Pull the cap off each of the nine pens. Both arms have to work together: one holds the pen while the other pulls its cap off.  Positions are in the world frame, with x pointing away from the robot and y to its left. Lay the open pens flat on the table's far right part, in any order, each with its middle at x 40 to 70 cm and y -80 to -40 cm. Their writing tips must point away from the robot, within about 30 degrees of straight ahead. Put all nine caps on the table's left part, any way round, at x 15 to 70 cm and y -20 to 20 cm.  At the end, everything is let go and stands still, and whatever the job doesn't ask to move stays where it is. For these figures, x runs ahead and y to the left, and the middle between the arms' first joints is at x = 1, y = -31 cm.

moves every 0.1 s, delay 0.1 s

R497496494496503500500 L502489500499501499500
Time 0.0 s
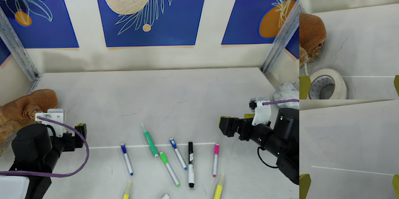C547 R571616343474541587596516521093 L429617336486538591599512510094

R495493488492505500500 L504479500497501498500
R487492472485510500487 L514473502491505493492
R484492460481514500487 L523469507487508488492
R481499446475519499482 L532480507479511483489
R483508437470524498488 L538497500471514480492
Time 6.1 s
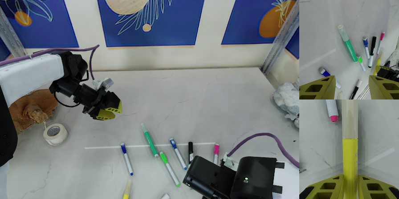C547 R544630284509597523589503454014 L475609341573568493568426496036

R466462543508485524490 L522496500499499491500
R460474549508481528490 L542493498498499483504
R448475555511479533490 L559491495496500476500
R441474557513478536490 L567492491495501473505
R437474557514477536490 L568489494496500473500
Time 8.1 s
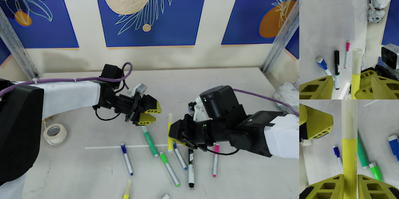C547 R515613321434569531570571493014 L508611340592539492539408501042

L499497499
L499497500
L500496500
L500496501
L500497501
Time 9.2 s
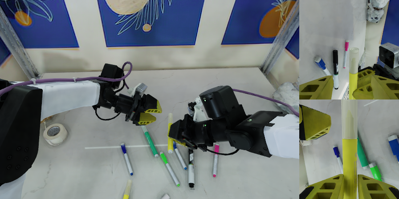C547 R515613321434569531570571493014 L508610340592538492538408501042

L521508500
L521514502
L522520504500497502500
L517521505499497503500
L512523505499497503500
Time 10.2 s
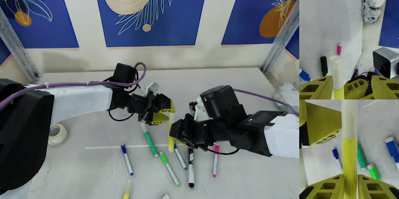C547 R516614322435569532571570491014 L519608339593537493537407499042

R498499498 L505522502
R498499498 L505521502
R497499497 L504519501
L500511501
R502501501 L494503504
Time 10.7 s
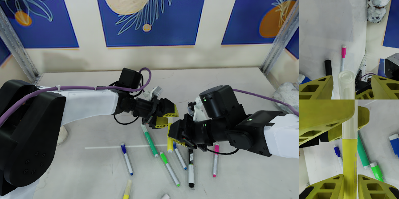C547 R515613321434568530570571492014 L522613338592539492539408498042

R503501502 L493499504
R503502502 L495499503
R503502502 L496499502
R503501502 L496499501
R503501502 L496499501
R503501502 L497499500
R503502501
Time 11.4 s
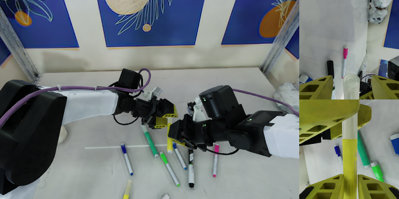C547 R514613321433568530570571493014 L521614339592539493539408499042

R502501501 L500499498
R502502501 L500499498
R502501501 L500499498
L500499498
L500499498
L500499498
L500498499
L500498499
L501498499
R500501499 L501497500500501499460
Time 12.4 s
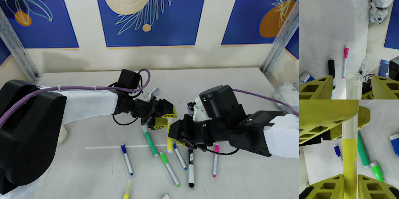C547 R514613321434568530570571493014 L521614339592539493540408500042

R500501498 L501497500500501499460
R500501498 L500497501501500499480
L500497501501500499488
R497502493497497501490 L498498507502499500488
R495504487496495502490 L496498512504497501488
R492506482494493503490 L494498518506495502490
R490508476492491503490 L491498524508493503490
R490508477492491503490 L492498523508494503490
R491507477492491503490 L492498523508494503490
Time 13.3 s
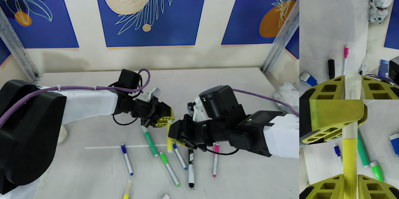C547 R514613321434568530570571493014 L521614339592539492540408500013

R491507478492492503490 L493497523508494503490
R491507478492492503490 L493496523509494502490
R491507478492492503490 L494496523509494502490
R492507478492492503490 L494496523509495502490
R492506478492492503490 L495496521508495502490
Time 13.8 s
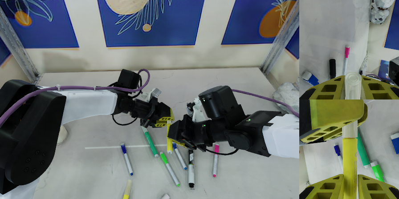C547 R514613321433568529570571494014 L520615339591541493541409501013

R493506479493493502490 L496496518507496501490
R500505491496497500490 L503500499
R505504502 L511502485498505498490
R505502506501503499490 L514502481497506498490
R504501506502503499490 L511502483496506498490
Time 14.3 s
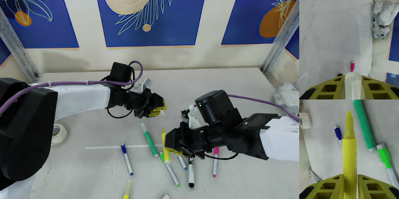C547 R511615313429568517568573494014 L515613349589544506545411496013

R503500506502503499490 L506503487496504498490
R503498507502503499490 L500503492496503498490
R502498508502503499490 L498504495497501499490
R502498507502503499490 L498504496
R501497506 L497504498
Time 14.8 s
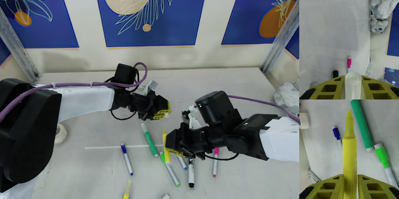C547 R511616313429569517569572494014 L518613345591542502542410495013

R500497505 L498501500
R499497504
R499496503
R498496503
R498496502
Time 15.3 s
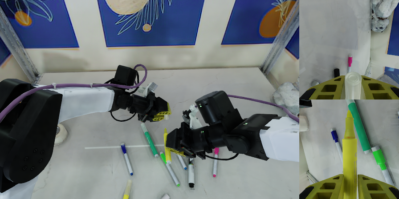C547 R512616314431569519570571493014 L518614345591543501542410496013

R498496502
R498496502
R498496502
R498496502
R498496502
R499497502
R499498501
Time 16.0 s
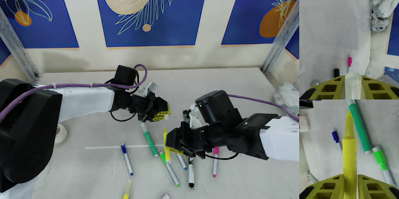C547 R512616314430569519569572493014 L518614345591542501542410496013

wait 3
R515499501501499496490 L484501500500500506490
R531500503501499492490 L467502500500500511490
R553502509501499485490 L450504501500501522490
R568504510501498480490 L438502506502500530490
R575505513501497476490 L437499507503502536490
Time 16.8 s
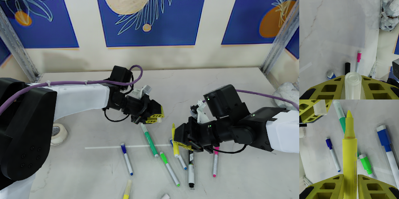C547 R521616320436573522574567492014 L510617345586552500552414498013

R578508512499495474490 L438507499501503541490
R578512511498494473490 L440514492498504544490
R579518510495494472490 L439522490495503546490
R579527508492494471490 L436528490493503547490
R578528507491494471490 L434532491492502548490
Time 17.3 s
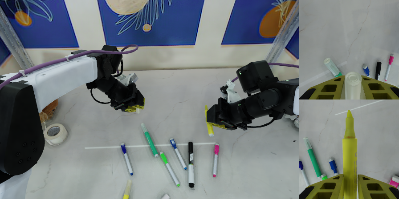C547 R551614336458585531588546494014 L492614351557582506582444492013

R577525507491494471490 L435535490492502546490
R577522508492494472490 L437534489493501544490
R571525507492494474490 L448537489493502537490
R566530505491495475490 L458539491494502531490
R546539498490495480490 L470536492495502522490
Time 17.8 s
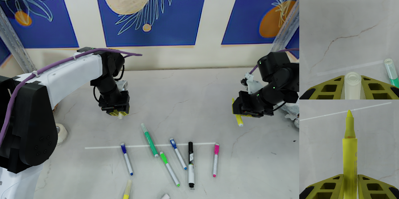C547 R580619348486594532598517494014 L474626352516599504599484495013

R530544493491495485490 L480532491495502516490
R515540490493496490490 L486524491496503511490
R508536491495497493490 L491520493497503509490
R504531487494497495490 L493515493497503508490
R502528486494498496490 L494512493496503507490
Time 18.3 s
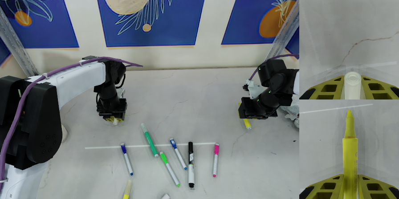C547 R589628351498596530600503495014 L469633351505600502600495496013

R501523485493498497490 L494511492496503507490
R500520484493498498490 L493511492496502507490
R500520483493498498490 L493510492496502506490
R500519483492498498490 L494510492496502506490
R499519482492498498490 L495509492496502505490
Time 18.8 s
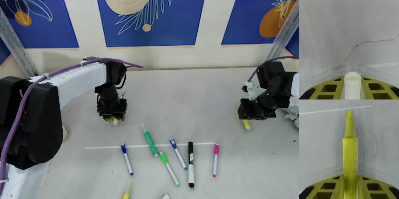C547 R590630351500595531600502496014 L469634351504600502600496495013

R500517483493499499490 L496507494497502504490
R500512486494499499490 L497502495497501503490
R500505492497500500490 L497500495
R500501497 L497500496
R500500497 L497500496
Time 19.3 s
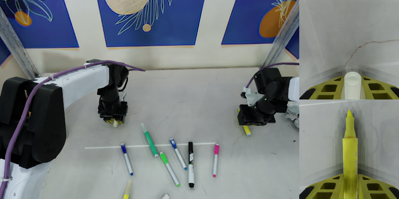C547 R590635348501597526600500497014 L468636350500600501600500493013

R500500497 L498500497
R499500497 L499500498
R499500497
R499500497
R500500498
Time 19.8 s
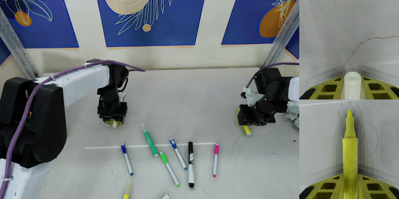C547 R590635348501597526600500497014 L468636349499600499600501493013

hold
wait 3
R499499500500500500514 L500500501501500499515
R499499501500500500512 L500500501501500499515
R500499501500500500510 L500500501501500499512
hold
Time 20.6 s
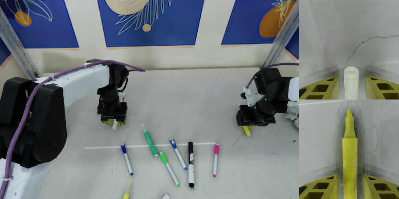C547 R590635347501597525600500497025 L468636349499600498600501493027

hold
hold
R500486501 L502489500
R500474501 L502477500
R490458493501503500500 L503461498500500493500
R480442487503506500500 L505445496499500486500
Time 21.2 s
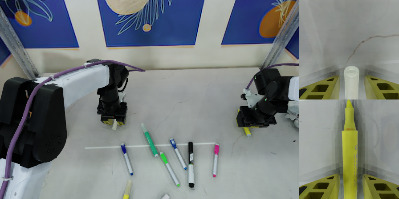C547 R590635345501598522600500497025 L467636349499600498600501493027

R462447470505509499500 L510441494500500475500
R449459457505512499500 L510440491500500467500
R444479444503515500500 L511443489501499462506
R446494438500518500500 L515450486500500460506
R452498442500521499500 L520459487501501460505
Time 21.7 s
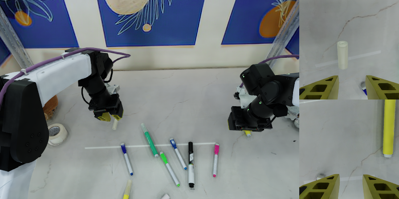C547 R571621330502597524600500491025 L468624345527596493596473497030

R455496448502522499500 L523462492503502460500
R463498457504521499500 L523462497505502464500
R471502463504520499500 L520460502507501467500
R487509478504518499500 L517460504509501473500
R498513490504515500500 L514461503509500477500
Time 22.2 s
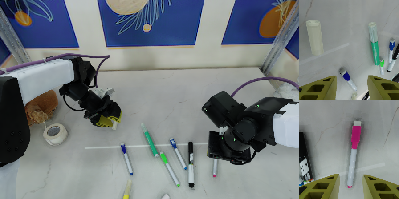C547 R552624309506598521597499477025 L472621339561578487579439502034

R504508499504511500500 L511464505510500483500
R503503505505507500500 L509466506510500488500
R500498509506504501500 L507469508510500491500
R500498509506503501500 L505471507509500493500
R500498507505503500500 L504472507509500493500
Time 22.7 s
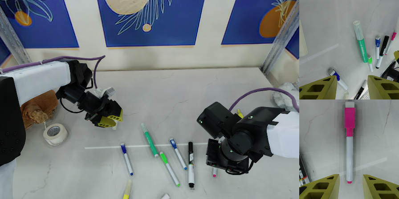C547 R552627306509598519595497469025 L474618339570571488571430502034

R501498506504502500500 L504472506508500494500
R501498506504502500500 L503476506507500495500
R501498504503501500500 L502484504505500497500
R500498502 L501493503503500498500
R499498501 L500499503
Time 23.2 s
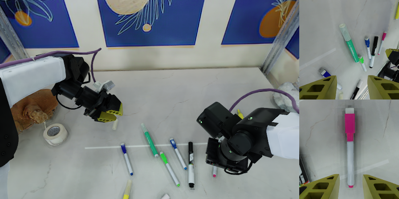C547 R552627307510597522594498467025 L475611340573568492568426497034

R499498501 L499501502
R500498500
hold
R500498500
hold
hold
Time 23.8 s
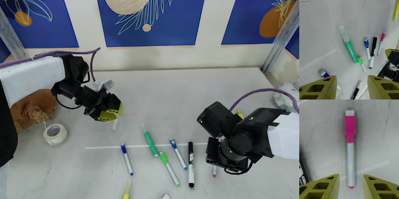C547 R552627308510597523594499467025 L475611340574567493567426496034

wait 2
R500510502
R500519505499498500500
R500524504
R500527503
R499524501
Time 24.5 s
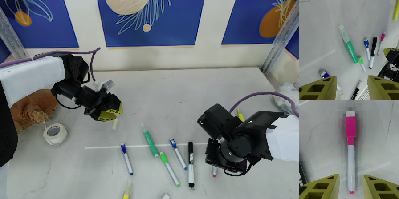C547 R552629308509597524594500467025 L475611340574567493567426496034

R499519501
R498513502
R499511501
R500511500498498499500
R501511498497498499500
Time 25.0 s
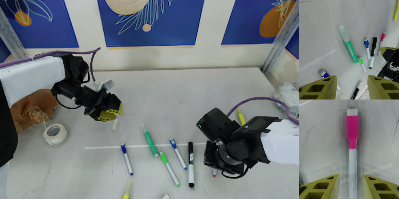C547 R552632309508596525594501467025 L475611340574567493567426496034

R501511498497498499500
R501510498497499499500
R500509498497499499500
R500506498
R499502499
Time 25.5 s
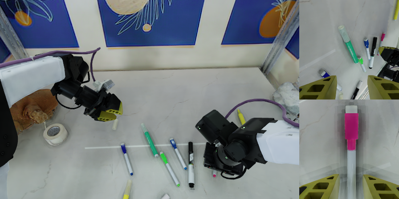C547 R552635308509597524595499468025 L475611340574567493567426496034

hold
hold
R499500500500500501475
R499499500500500501475
R499499500500500501491
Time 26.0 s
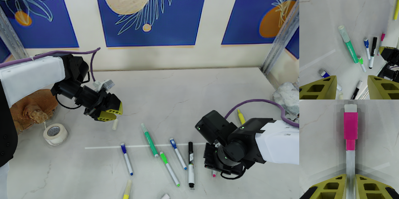C547 R552635308509597524595498468008 L475611340574567493567426496034

R499499499500500500493
R499489499500500500493
R499478499500500500493
R490462504501498506493
R480447508503497512493
R464446514506494522493
R454455516507492528493
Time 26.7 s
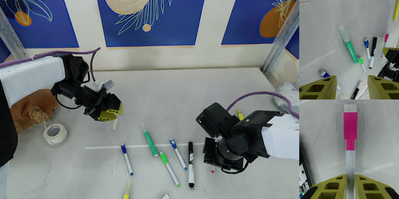C547 R549628310502597525595506470008 L475611340574567493567426496034

R447468515507490532493
R440473519508489536493
R437471524511489538493 L511498499499500496500
R438471525512489538493 L521496497499500492500
R444474521511490533493 L540492494498500485505
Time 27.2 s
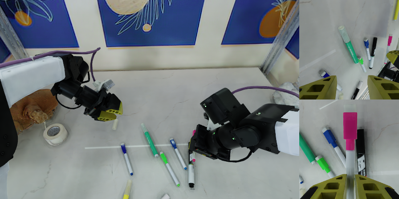C547 R532620315466590528589540479008 L475611341574567494567426496034

R449476519510491530493 L555489490496500478505
R458481516508493525493 L569487486495501475505
R466484513506494521493 L574482487496500473500
R476485510505496515493 L569482492498499477500
R483486508504498511493 L563482496500499481500
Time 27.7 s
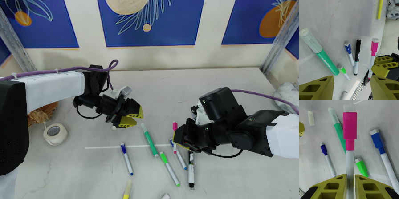C547 R519617319442576529577563490008 L492614338584553491554416500040

R489488506503499508493 L555484500502499486500
R491491505503500506493 L548488500503499489500
R493493504502500505493 L539492498502499492500
R494493504502500505493 L533497497500499494500
R494494503502500504493 L525500498500499496500
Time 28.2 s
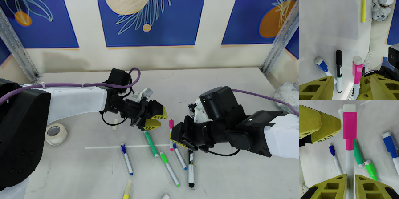C547 R516614320436571530572569492008 L514613337591541492541409499040

R496496502 L520504497
R498498501 L513508497
L508510496
L505512496497500500500
L504513495497500501500
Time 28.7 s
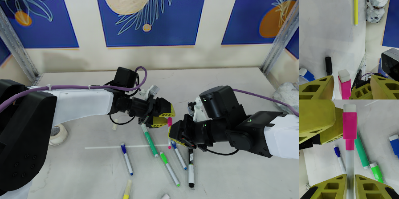C547 R515613321434568531570571493008 L519611338592538494538408497040

L504513494497500501500
L504512495497500501500
L503511495497500501500
L502508496
L501503498
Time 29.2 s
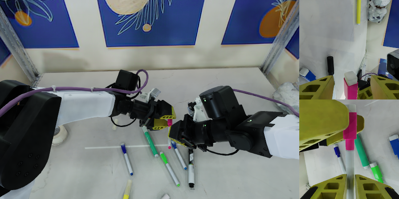C547 R515613321434568531570571493008 L520614337592539493539408500040

hold
hold
hold
hold
L500499500500500500460
